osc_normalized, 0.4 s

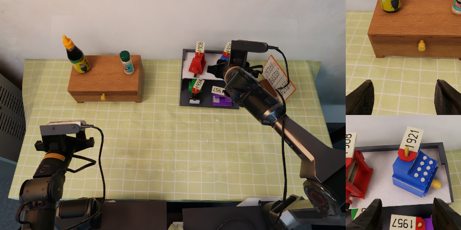R 420 -143 266, 73 -9 -68, -12 -99 0, 41. L 215 317 246, 83 11 -55, 9 -99 -6, 49. Camera -13 19 861, 40 2 -91, 2 -100 -1

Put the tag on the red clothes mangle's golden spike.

[-0.274, -0.229, -0.069, 0.001, -0.027, 0.038, 0.16, 0.000, 0.000, 0.000, 0.000, 0.000, 0.000, 0.01]
